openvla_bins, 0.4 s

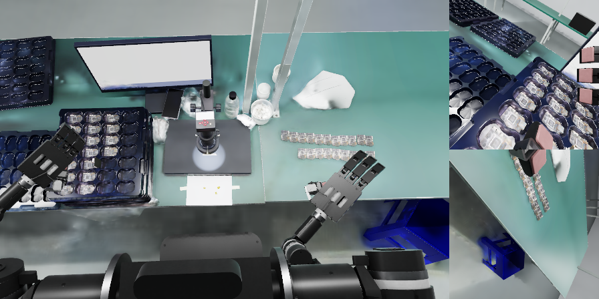R 411 124 1229, -4 -75 66, 100 -2 3, 117, tips -37 84 167, 68 210 227, 65 238 202, 64 257 170. L -606 28 1259, 57 13 81, 8 98 -21, 88, tips -28 -95 162, 1 -186 191, -4 -212 168, -4 -230 138. Camera 1466, 1 -34 -94

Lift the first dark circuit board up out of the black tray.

128 128 128 128 128 128 255 128 128 128 128 128 128 128 128 128 128 128 128 141 126 134 137 135 73 156 129 128 128 118 138 121 118 139 121 118 139 122
